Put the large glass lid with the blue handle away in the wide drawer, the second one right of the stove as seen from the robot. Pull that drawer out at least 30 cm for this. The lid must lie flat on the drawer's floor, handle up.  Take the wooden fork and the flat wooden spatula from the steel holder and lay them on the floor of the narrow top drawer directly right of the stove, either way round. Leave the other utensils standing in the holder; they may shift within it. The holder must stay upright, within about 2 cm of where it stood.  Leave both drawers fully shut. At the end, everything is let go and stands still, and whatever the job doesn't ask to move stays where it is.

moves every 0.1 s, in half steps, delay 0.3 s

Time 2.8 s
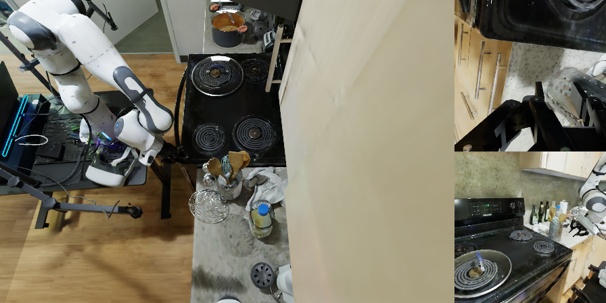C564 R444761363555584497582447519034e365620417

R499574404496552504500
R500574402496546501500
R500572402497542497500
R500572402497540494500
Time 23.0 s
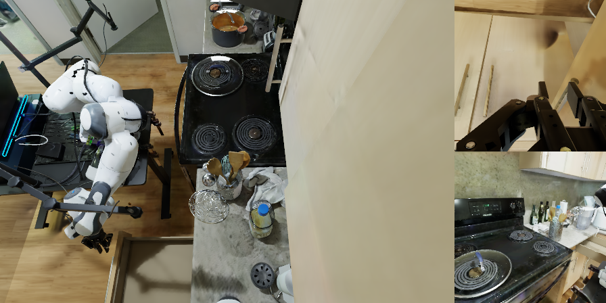C564 R348809271508584446599497510027e396677369

R622392516507510496500
R609408534512506495521
R598420543512502495521
R587428548512498495519e450404529
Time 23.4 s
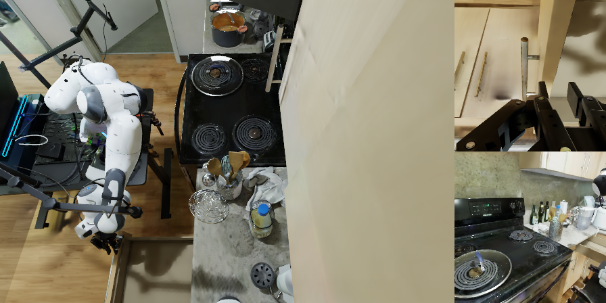C564 R366793269502584445600499502027e398665378

R573440563513496494510
R566448575516494494500
R564452585517492492500
R560458596519488494500
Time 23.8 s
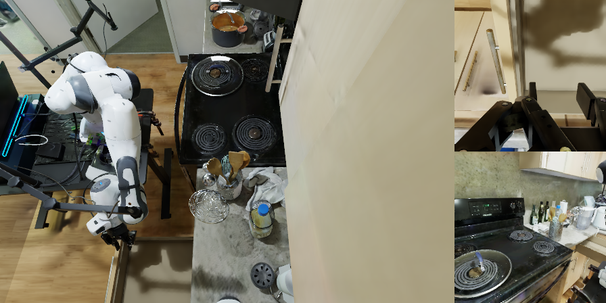C564 R381783272500586448600500501048e394654382

R556460606519486494500
R551464613520486495500
R547472620520486495500
R542478624523484495500
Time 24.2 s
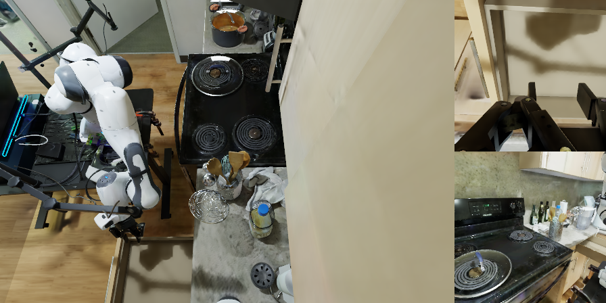C564 R391778280503588453600499505048e390646386

R536482626523482495500
R532486628524482494500
R531488629524482494500
R529488627526482493500
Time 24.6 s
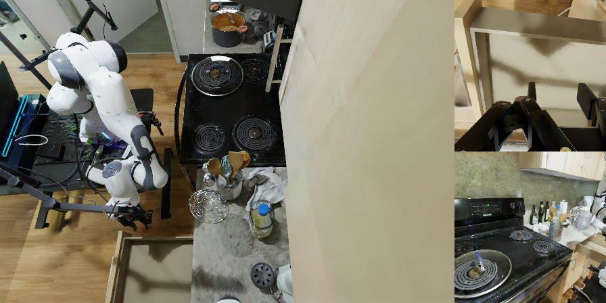C564 R399775291506591458599499512048e388640393

R531488626527482494500
R532488628527482494500
R532488628527482494500
R531490629527482494500
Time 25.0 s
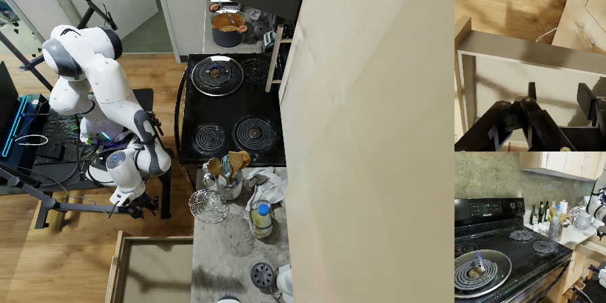C564 R406775307510594466598498522048e384634401

R528492629527482494500
R526492627526482496500
R525490629527482497500
R525490629527482497500
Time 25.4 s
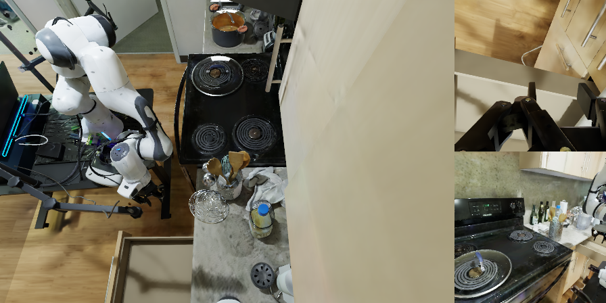C564 R411774319513596474595495529048e381630406

R525490629527482497500
R525492629527484497500
R524492627527484497500e432466500
R522492626527484497500e434470495
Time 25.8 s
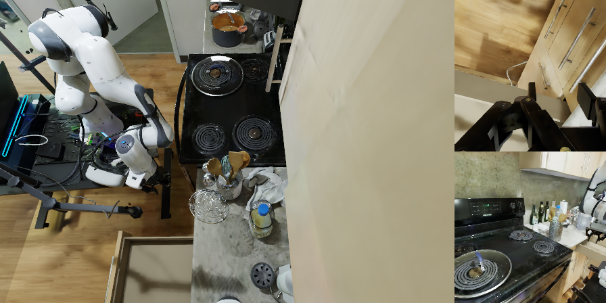C564 R418773334515597484592492539048e376626411

R521490624527482497500
R521490627526482498500
R522488628526482498500
R521490630523482498500
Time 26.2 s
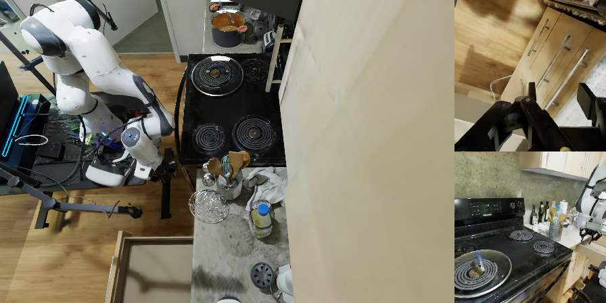C564 R424773349517598493588488546048e371623413

R519490628521482500500
R518490627521482500500
R515488627520482501500
R514488625518482499500
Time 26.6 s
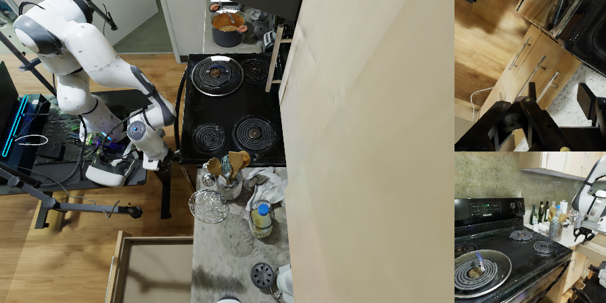C564 R430772363519598502583483553048e367621414

R512488624517482501500
R510486624517482501500
R508486622514482501500
R507486621514484501500
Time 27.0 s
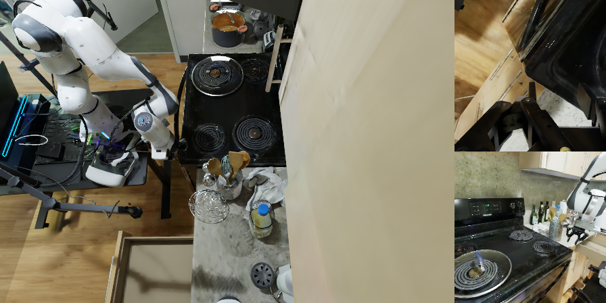C564 R436771377520598509577479560048e364620416

R507486621514484501500
R506484619511484501500
R504484618511484501500
R504484618510484499500
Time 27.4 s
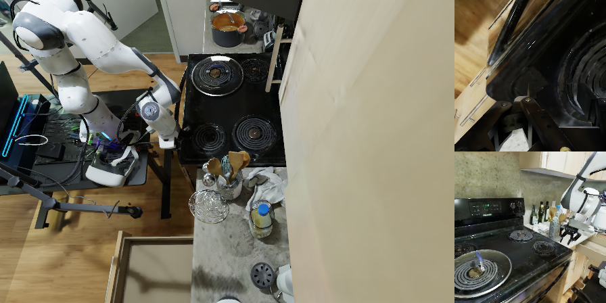C564 R441769392520597513571476567048e363619418

R504482615507484499500
R507482612506486497500
R509480608504486496500
R510480607502486496500
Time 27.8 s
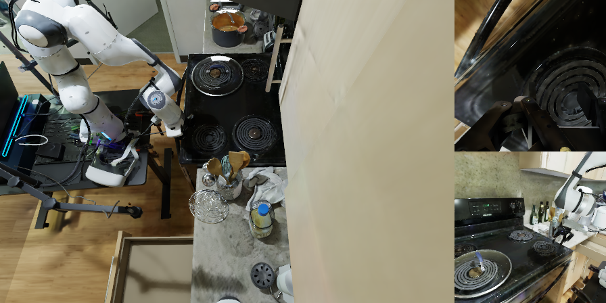C564 R445768407520597517563474573048e362619420

R511480604502486496500
R509480605499486496500
R509480602497486494500
R508480601496486496500
